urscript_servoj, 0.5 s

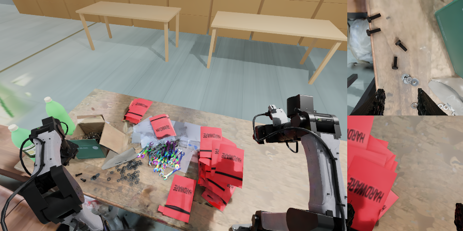R joints -13 76 99 -84 -7 -12, 274 -347 323, 50 2 -87, 1 -100 -1, 94. L joints 30 95 87 -69 -7 -36, 288 502 175, 11 20 -97, 92 -40 2, 33. Camera -123 46 867, 70 -3 -71, -5 -100 0
servoj([-0.2224, 1.3265, 1.7284, -1.4657, -0.1254, -0.2046]) # right
rq_move(0) # right
servoj([0.5250, 1.6614, 1.5104, -1.2110, -0.1168, -0.6339]) # left
rq_move(166) # left

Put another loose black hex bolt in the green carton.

servoj([0.5608, 1.6439, 1.2140, -0.9150, -0.0942, -0.5583]) # left
rq_move(162) # left
